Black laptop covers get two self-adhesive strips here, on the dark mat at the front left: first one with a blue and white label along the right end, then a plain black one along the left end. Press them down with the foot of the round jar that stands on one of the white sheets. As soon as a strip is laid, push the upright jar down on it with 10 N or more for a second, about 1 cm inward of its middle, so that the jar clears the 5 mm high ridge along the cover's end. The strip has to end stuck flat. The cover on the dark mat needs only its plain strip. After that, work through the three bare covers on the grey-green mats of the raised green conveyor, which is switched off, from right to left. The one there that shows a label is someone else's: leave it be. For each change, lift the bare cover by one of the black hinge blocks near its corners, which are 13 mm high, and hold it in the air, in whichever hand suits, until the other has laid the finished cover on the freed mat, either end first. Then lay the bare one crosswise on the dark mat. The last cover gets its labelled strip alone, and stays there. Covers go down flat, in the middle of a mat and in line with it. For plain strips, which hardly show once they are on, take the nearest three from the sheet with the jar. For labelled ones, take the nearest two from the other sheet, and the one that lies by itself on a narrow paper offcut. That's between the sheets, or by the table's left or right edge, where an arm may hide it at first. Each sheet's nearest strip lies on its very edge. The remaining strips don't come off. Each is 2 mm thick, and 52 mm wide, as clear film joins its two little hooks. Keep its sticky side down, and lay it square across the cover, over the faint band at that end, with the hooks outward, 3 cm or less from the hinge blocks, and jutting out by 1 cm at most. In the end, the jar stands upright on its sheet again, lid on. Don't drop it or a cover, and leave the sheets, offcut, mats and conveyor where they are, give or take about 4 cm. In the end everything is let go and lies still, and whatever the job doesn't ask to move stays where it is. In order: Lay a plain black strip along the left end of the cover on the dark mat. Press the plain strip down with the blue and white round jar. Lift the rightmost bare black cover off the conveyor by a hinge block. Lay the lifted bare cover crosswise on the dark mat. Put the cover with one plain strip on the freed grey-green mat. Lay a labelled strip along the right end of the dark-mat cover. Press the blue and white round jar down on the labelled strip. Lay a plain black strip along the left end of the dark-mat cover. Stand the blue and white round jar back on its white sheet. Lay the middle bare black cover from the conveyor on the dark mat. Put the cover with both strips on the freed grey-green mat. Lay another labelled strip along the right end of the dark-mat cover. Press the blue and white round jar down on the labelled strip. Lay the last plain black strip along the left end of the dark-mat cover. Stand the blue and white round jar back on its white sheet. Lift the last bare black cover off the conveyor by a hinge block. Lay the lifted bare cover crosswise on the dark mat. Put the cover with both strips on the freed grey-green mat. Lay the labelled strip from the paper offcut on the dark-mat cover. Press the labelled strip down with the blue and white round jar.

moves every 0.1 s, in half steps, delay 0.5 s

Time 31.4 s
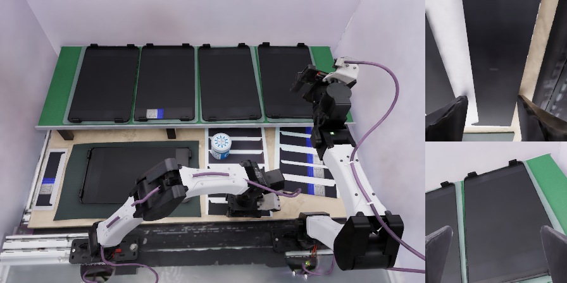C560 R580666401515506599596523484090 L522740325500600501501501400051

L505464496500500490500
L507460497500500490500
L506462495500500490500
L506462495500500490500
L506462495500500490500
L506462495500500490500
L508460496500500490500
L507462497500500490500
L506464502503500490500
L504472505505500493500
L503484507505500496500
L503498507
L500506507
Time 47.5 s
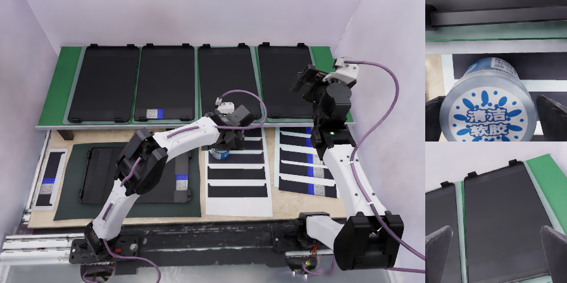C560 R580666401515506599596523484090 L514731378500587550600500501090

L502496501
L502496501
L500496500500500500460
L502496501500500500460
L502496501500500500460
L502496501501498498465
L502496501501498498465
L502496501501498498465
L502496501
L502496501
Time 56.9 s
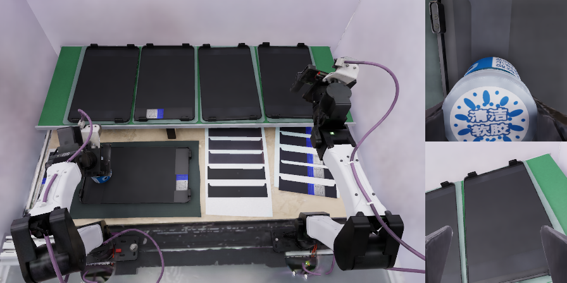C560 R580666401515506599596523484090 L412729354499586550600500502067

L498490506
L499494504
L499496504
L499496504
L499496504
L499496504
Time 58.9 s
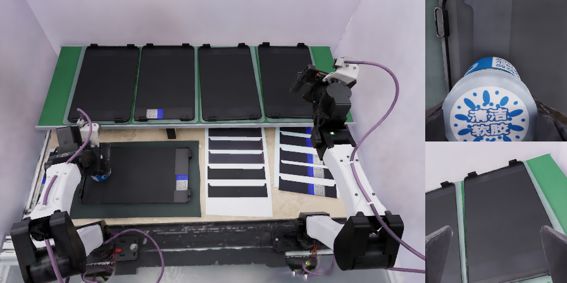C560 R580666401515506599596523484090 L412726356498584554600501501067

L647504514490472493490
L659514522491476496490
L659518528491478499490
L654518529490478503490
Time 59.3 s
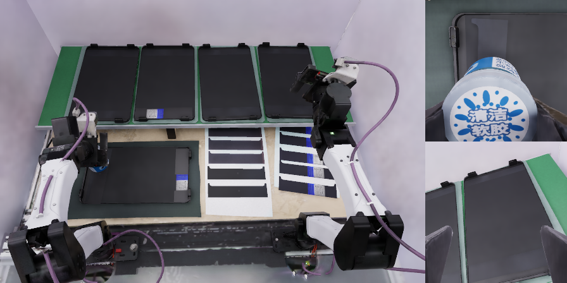C560 R580666401515506599596523484090 L417714359498582557600501502067

L653514530492480504490
L649514528493480507490
L645514525493482510490
L641516522493484513490
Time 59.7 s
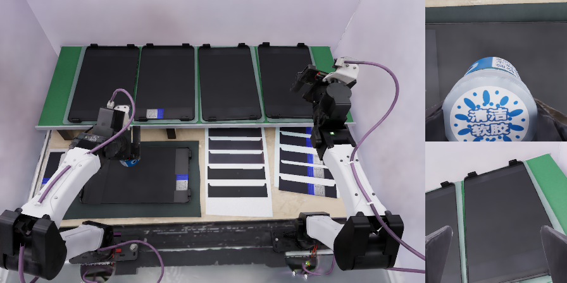C560 R580666401515506599596523484090 L445714363503584554600497499067

L639518523492486514490
L638526527495488514490
L638532530498490513490
L606546524499492512490
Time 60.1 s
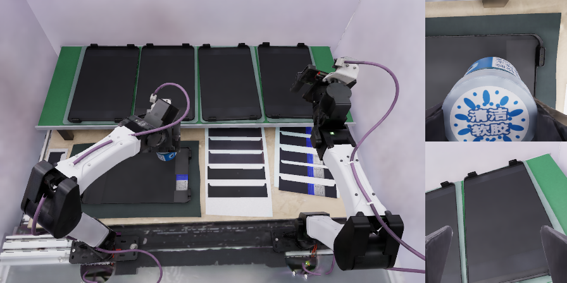C560 R580666401515506599596523484090 L471714368505586551600495499067

L576556517501492513490
L527562507500490514490
L498560506502490514490
L483550503503490512490
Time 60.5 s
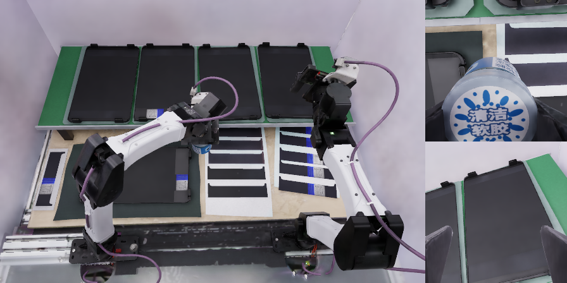C560 R580666401515506599596523484090 L500714375507586550600493498067

L482538504506492509490
L479536502505492511490
L475534497502492511490
L473528496501492513490
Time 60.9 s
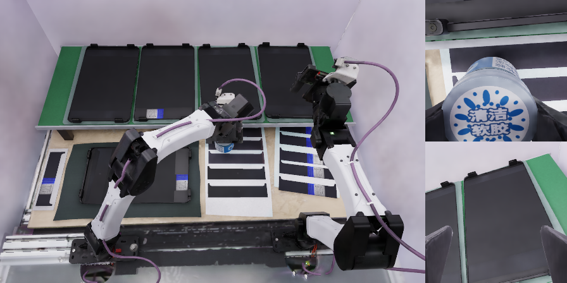C560 R580666401515506599596523484090 L516721379508587549600492498067

L473528496501492513490
L472528495501492513490
L472528495501492513490
L475524494501492513490
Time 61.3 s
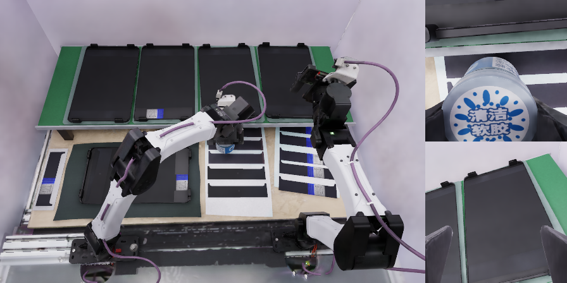C560 R580666401515506599596523484090 L517723380509586551600491498067

L482514497500494510490
L490506497501496506490
L493506495
L496506492
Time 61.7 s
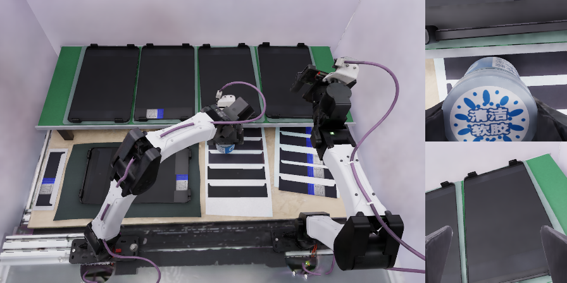C560 R580666401515506599596523484090 L516725380507586551600493499067

L496508492
L499506492
L500506493
L501504496
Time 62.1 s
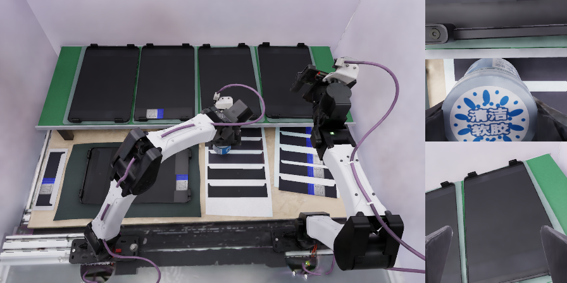C560 R580666401515506599596523484090 L515726381503585552600495502067

hold
hold
hold
hold
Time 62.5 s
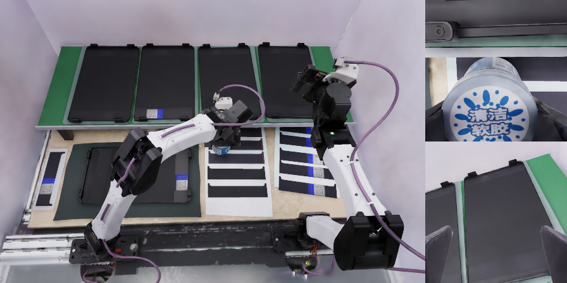C560 R580666401515506599596523484090 L514726380502585552600496503067

L500502500
L500504500
L500508500499502502490
L502510501
L502514501499502502490
L502516501498502503490
L502516501
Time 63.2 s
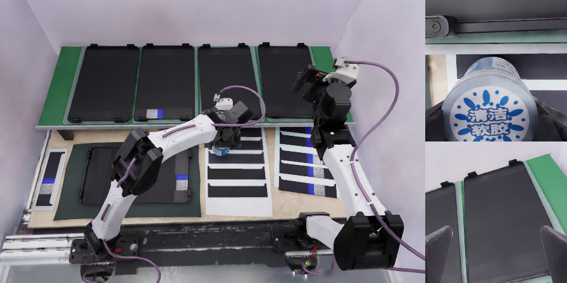C560 R580666401515506599596523484090 L514727379501586551600497502067

L502514501
L503506502500500500524
L503502502500500500524
L505500503500502500523
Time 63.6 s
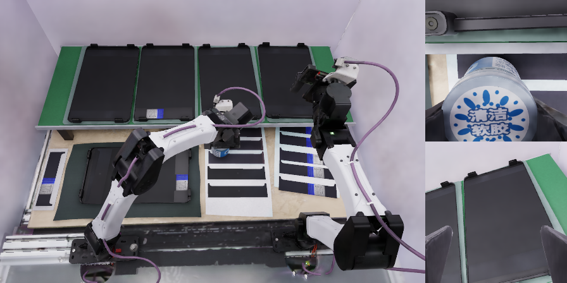C560 R580666401515506599596523484090 L514729379500586550600498502067

L505500503
L503500502
L505500503
L505500503
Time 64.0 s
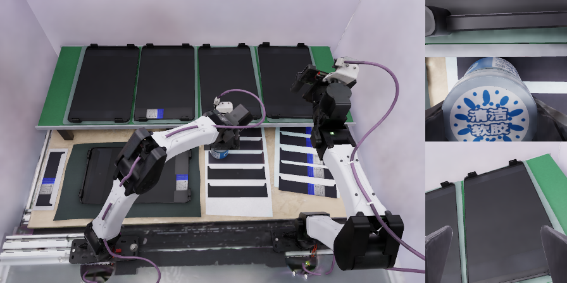C560 R580666401515506599596523484090 L513731379499587549600500502087

L505500503
L503496502
L503494502
L502494501
L502494501
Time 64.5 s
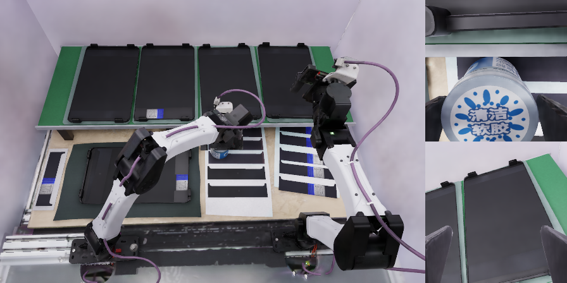C560 R580666401515506599596523484090 L513731379499587549600500502089

hold
hold
R507526493483516503495 L499494494
R513554485467532508495 L500490490
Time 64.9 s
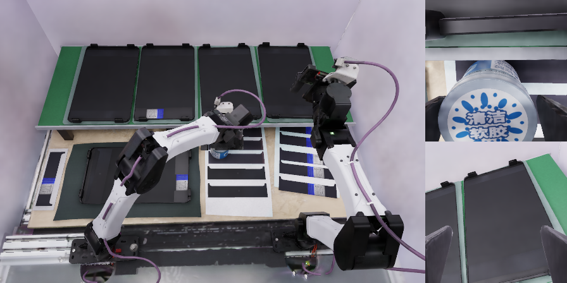C560 R580666401515506599596523484090 L514731379499587549600500502089

R512586467441554514479 L501482478
R510604451423574521483 L500472468
R498604447416578528473 L499454457
R493604441418580532484 L497436453
R485600438419578541474 L486408451501494496500
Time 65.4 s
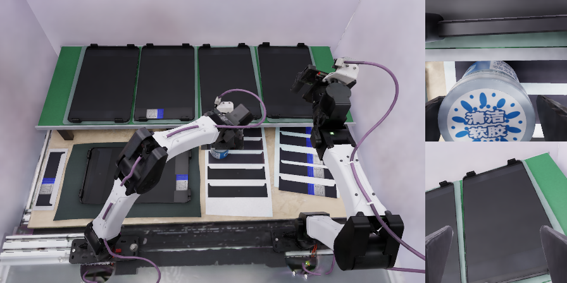C560 R580668400519510598595522479085 L514731379499587550600500501089

R479594433423578546484 L480390449502492497500
R467586440428580557487 L454386450502494497494
R456584444432582564500 L432390451501496496494
R444584458441580576500 L383408451500500497482
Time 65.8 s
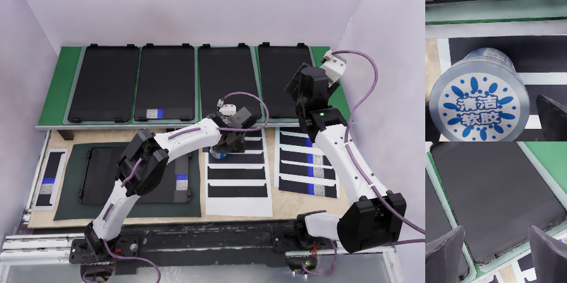C560 R575678399538545581582523448054 L515730375499588548600502498089

R440580470448578583500 L341432448496500502486
R460574474459574579500 L311452444492502504477
R470566481468566573500 L304460451489502505486
R481550474476548551500 L307466446488506503478
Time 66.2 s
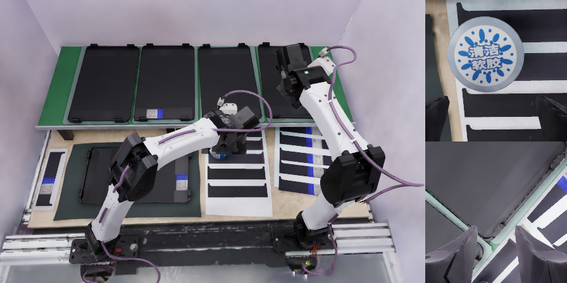C560 R569687399544573552558521421038 L514718369501588548600500498087

R490542473478534534500 L313470438487512505486
R493536473482520519500 L318474434485516504486
R495526477485512511500 L321478431482518504495
R500522480487508505500 L326480430483520503500
